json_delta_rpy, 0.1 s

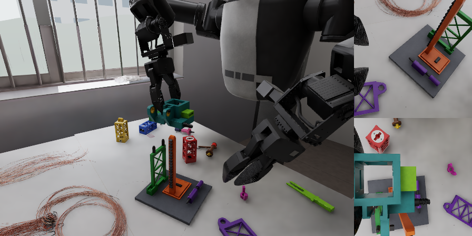R 339 -86 249, -8 27 -96, 95 32 1, 64. L 375 208 171, 27 -46 -84, -84 32 -44, 30. Camera 712 435 479, -57 -73 -38, -79 61 1

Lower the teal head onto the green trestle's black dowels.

{"right": {"position": {"x": 9.6, "y": 15.1, "z": 2.2}, "rotation": {"roll": -0.5, "pitch": -0.2, "yaw": 0.5}, "grip": 0.54}, "left": {"position": {"x": 7.8, "y": -0.1, "z": -2.1}, "rotation": {"roll": -1.1, "pitch": 2.0, "yaw": 0.8}}}
